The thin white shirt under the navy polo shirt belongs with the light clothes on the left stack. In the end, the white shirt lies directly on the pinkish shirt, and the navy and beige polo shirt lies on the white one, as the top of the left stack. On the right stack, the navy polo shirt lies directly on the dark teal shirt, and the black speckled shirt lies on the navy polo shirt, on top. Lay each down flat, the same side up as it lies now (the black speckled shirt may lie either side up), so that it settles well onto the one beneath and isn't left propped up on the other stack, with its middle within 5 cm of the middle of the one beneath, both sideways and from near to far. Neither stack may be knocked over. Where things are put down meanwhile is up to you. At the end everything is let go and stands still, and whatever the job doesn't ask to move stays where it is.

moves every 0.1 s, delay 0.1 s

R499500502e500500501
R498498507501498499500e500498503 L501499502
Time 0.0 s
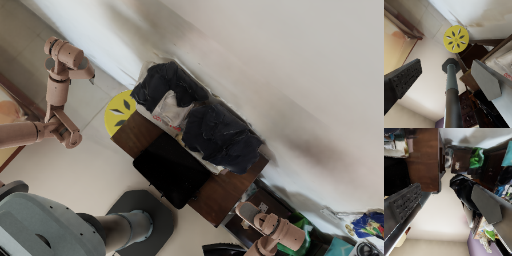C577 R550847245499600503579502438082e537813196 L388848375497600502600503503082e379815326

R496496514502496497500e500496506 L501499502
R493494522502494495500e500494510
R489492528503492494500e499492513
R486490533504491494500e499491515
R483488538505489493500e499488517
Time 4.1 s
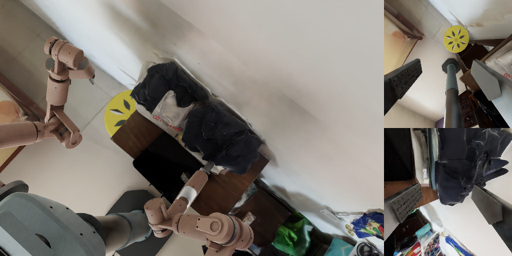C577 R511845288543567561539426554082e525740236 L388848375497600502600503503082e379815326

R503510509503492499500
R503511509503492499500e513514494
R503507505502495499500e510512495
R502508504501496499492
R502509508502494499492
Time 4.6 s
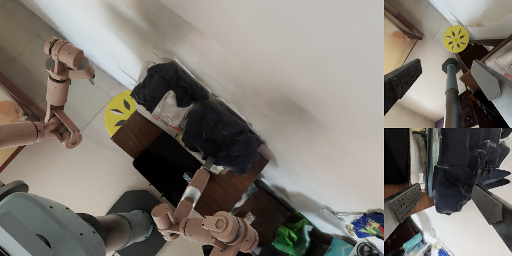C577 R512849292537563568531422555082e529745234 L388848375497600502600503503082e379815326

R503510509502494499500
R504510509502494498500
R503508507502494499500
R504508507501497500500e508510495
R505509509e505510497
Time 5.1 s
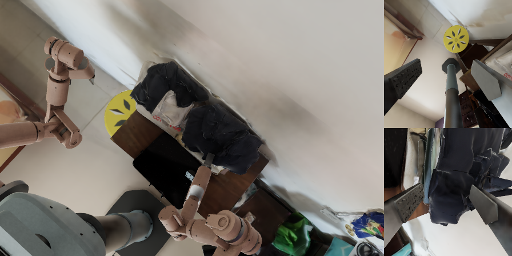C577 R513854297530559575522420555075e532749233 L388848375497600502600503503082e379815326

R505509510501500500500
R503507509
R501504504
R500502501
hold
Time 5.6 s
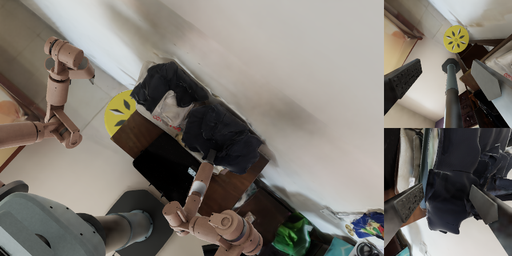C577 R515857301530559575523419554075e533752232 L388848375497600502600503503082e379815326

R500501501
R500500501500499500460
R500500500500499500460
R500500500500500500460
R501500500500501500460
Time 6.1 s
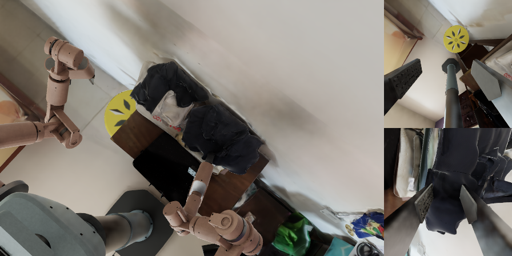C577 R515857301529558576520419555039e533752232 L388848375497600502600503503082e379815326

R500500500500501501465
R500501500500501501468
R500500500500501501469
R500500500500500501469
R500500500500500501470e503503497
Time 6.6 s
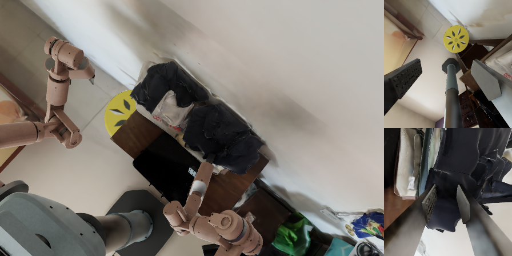C577 R515857301530559575520419555031e533752232 L388848375497600502600503503082e379815326

R500495498
R499489497
R498487496501501500475
R498486497501500500477
R498486497500500500477
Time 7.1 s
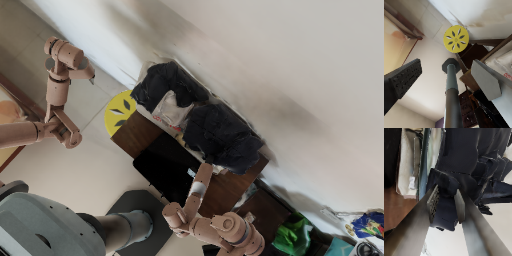C577 R514853299529559575522419555024e534749231 L388848375497600502600503503082e379815326

R498485497500500500477
R499490499
R500490500
R500487500
R500485501
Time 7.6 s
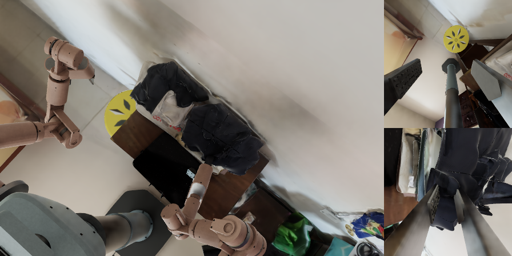C577 R514847298529559575522420555023e534744230 L388848375497600502600503503082e379815326

R500485501
R500485500
R500485500
R501490500
R501490501e495487500
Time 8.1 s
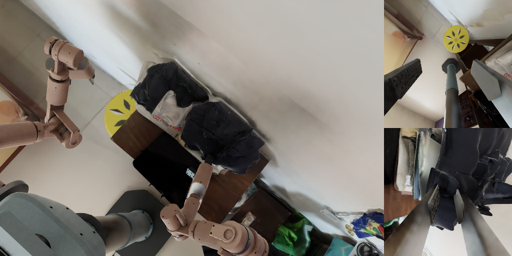C577 R513840298529559575522420555023e533736229 L388848375497600502600503503082e379815326

R500487500e494484500
R500484501
R500484501
R500484501
R500484501
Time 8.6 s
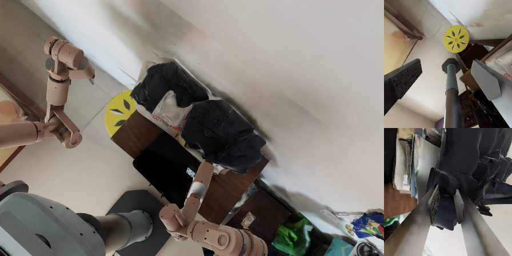C577 R514834298529560575524420554022e529727229 L388848375497600502600503503082e379815326

R500489501500499497490
R500494502500498497490
R499498501
hold
Re506503498
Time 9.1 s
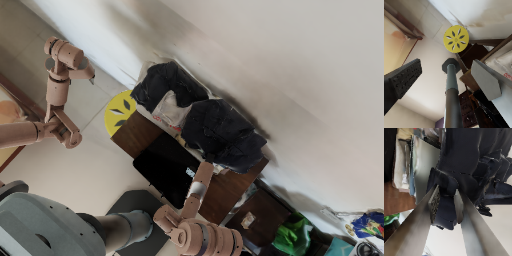C577 R514831298529560575523420555022e515716233 L388848375497600502600503503082e379815326

Re510505497
Re510505497
Re509505497
L498502502501500501500e498502499
L491508510505501505500e493508497
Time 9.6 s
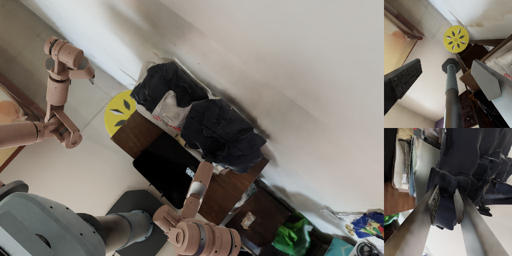C577 R513831298529560575522420555022e514715233 L388848375497600502600503503082e379815326

L482515520511502511500e487516493
L473520529515504516500e480523489
L469521535519508520500e473528486
L471518537523513523500e466531481
L479513536525519525500e461533476
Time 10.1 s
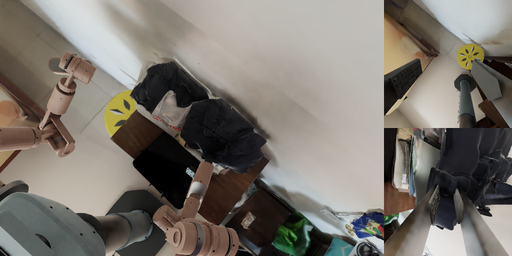C577 R513831298529560575522420555022e513715234 L377855390474592530596528498082e369825321

L493508531526525526500e457532471
L514505519525531526500e454530468
L537505501524537525500e451526464
L559509478521542523500e449522461
L575516450517546520500e450517460
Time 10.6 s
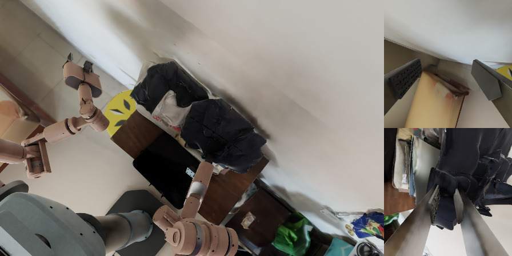C577 R513831298529560575522420555021e513715234 L385857400475550583565572477082e346840305

L582522422514547517500e450512459
L579526399510546513500e453506461
L569526384507543510500e457502464
L554522381504538507500e463499468
L539517391502532504500e470497473
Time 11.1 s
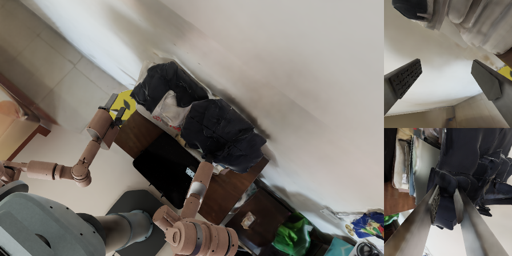C577 R513831298529560575522420555021e513715234 L425867354540530587516591461082e324844286

L524510414501523502500e478497480
L511506448500513502500e487498488
L503502480500505501500e495499496
L500501496
hold
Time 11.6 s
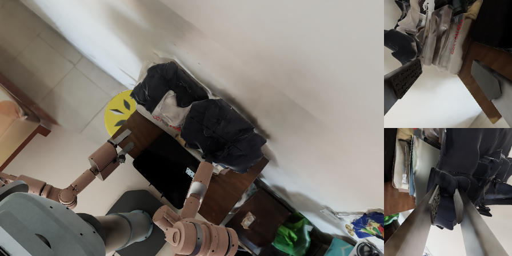C577 R513831298529560575522420555021e513715234 L435871324562531572501591460082e316843279

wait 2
L509500498500502500500e505501503
L535501491502508499500e519503510
L564501483504515498500e537504518
L584500478505519499500e551503525
L592499476506521500500e560499529
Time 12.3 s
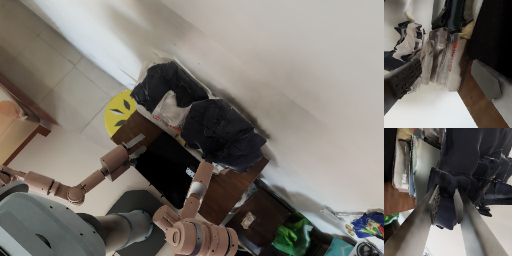C577 R513831298529560575522420555021e513715234 L453873318573528562495593464082e325844284

L590496476507522500500e561494530
L578495479507519501500e555490528
L559495485506515501500e545489522
L536495492504509501500e528492514
L514497498502503501500e512496506
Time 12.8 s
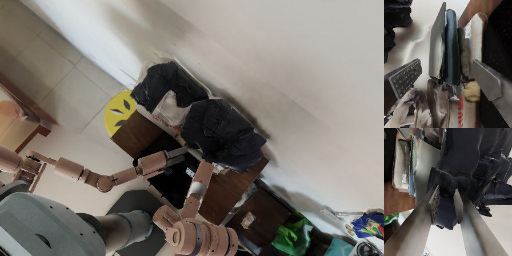C577 R513831298529560575522420555021e513715234 L492872307590524537484596477082e350841296

L504499500
hold
hold
hold
hold
L506499501503501499484
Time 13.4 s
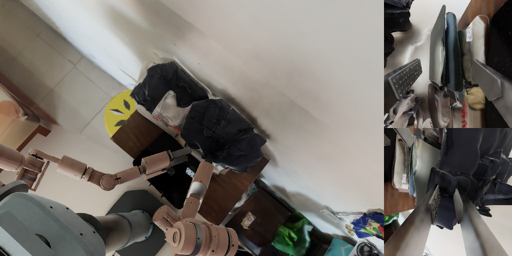C577 R513831298529560575522420555021e513715234 L494872307590525536483596478082e353840298

L511499502506502499484
L514498503508502499494e511497493
L510498502505501499500e505500487
L510499502504501499484
L512500502506501499484
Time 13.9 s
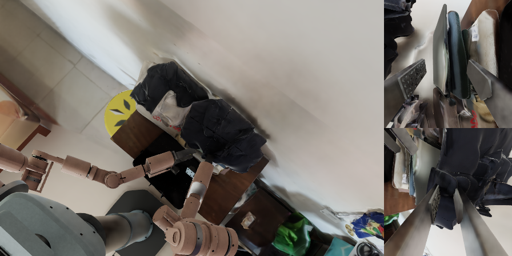C577 R513831298529560575522420555021e513715234 L499872308591520536484598487062e357839296

L514498503508502499494e514495496
L511497502506502499500e508498491
L509499504505501500491
L511500505505501500491
L511499506505501499500
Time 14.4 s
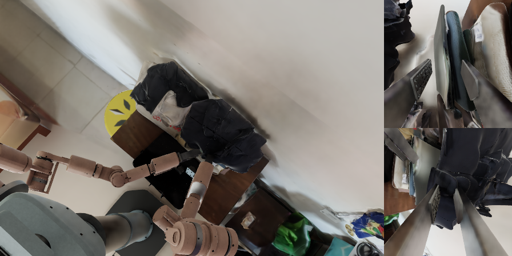C577 R513831298529560575522420555021e513715234 L504872309592515535485599498046e363837295

L511498508505500500500
L510499510505500500500e512494501
L507499507503501500500
L503500504
L502500503
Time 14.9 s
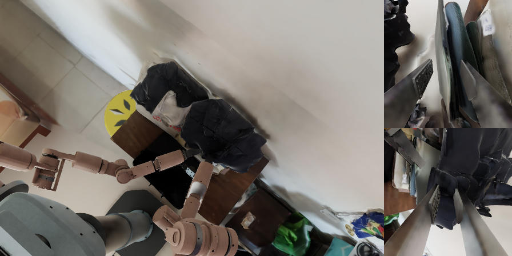C577 R513831298529560575522420555021e513715234 L509871312593512535485599505044e369834297

L501499502
hold
L500495501500499500488
L500491501500499500488e494504492
L500490500499500500480
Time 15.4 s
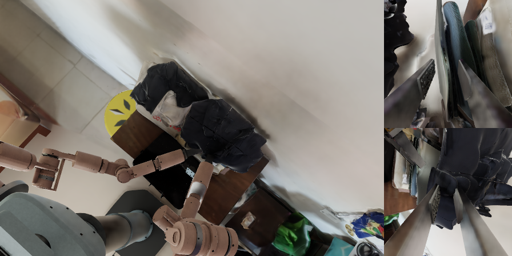C577 R513831298529560575522420555021e513715234 L509871313593513535484599506035e369834297

L500490500499500500483
L499495500500500499477
L499499500500500499481
L500499500500500500491
L500500500500500500491
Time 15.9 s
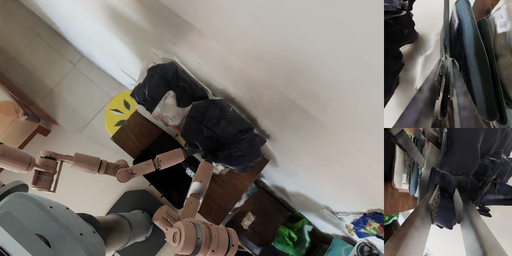C577 R513831298529560575522420555021e513715234 L509867313593512535486599505009e367835296

L500501500500500500491
L498498496501500500491
L496496494502500499491
L495496493502500498491
L496496493502500498491
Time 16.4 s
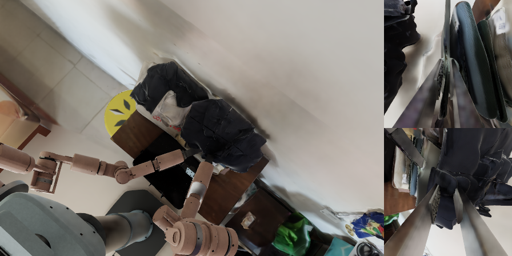C577 R513831298529560575522420555021e513715234 L508866312593510535486599507009e366836295

L496497494502500499491
L497497495502500499491
L497498496501500499491
L497498496502500499491
L497498496
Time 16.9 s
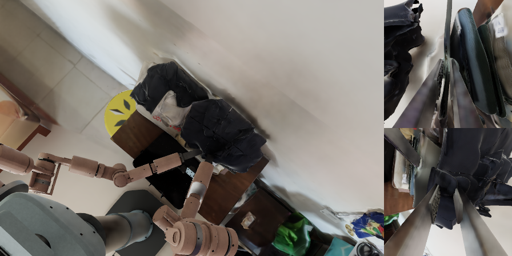C577 R513831298529560575522420555021e513715234 L507864309593508536488599510009e365837294

L498498496501501499491
L498499497
L498498497501500499491
L498498497
L499499498
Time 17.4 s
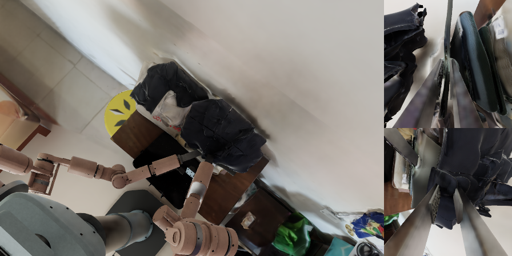C577 R513831298529560575522420555021e512715234 L506863307593505535490599512009e363837293

L499499498501500499491
L499498498
L499498498e497502493
L499499498e497502492
L498500499501500500491
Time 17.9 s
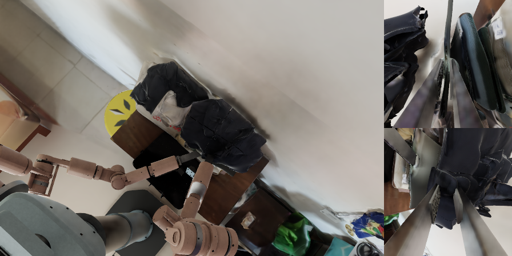C577 R513831298529560575522420555021e512715234 L505863307594504535491599514009e363838292

L499498499
L499498498
L499499498500500499491
L499499498
L499498498501500499491
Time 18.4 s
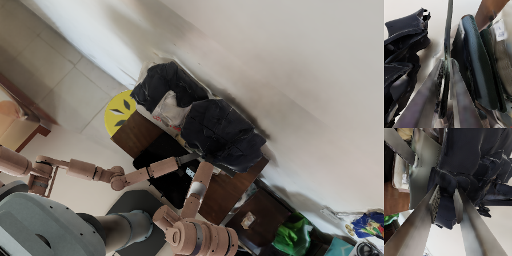C577 R513831298529560575522420555021e512715234 L504862305594503535492599514009e362838291

hold
hold
hold
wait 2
L495500499e495502501
L483501496498503497491e481507508
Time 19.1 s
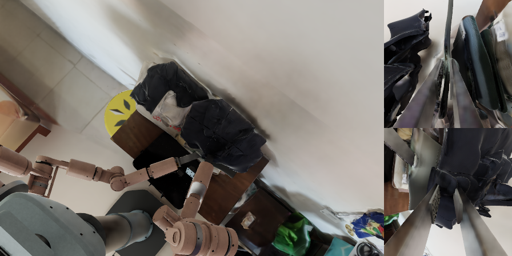C577 R513831298529560575522420555021e512715234 L504861305594502535493599515009e360838292

L467504492495507494491e464511516
L453506485494510494491e451512523
L443506476493512494491e443509526
L439505470491514495491e441505527
L441504469490513497491e445500525
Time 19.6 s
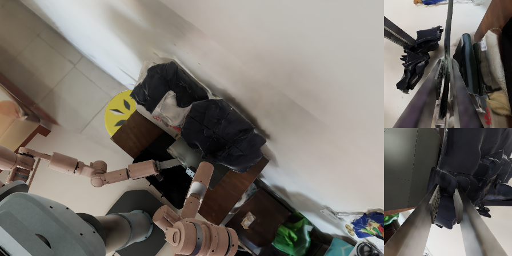C577 R513831298529560575522420555021e512715234 L483862296598494520506600502009e341842300

L450502473491511499491e455497520
L468501483494507500491e472497512
L486502494499503500491e488498505
L497501499
hold
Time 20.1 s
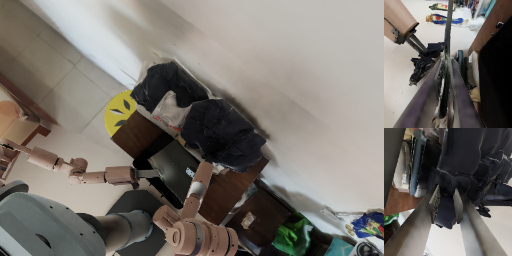C577 R513831298529560575522420555021e512715234 L465863286600494507507599490009e324842308

hold
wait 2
L495502505500499500491e496500500
L482508517502496500491e486498504
L463512532504493499491e474495508
L445516544506491499491e463492513
